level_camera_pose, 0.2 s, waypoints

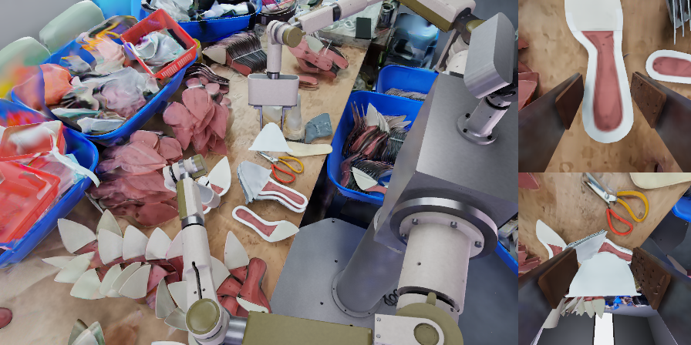R 40 858 794, -2 94 -34, 100 0 -3, 57. L -174 995 601, 15 93 34, 91 1 -42, 52. Camera 1073, 0 81 58, 100 0 0
R510715449498594466600500497057 L457749400515593534591501458052

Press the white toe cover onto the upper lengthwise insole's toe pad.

R510715449498594466600500497032 L457749400515593534591501458026
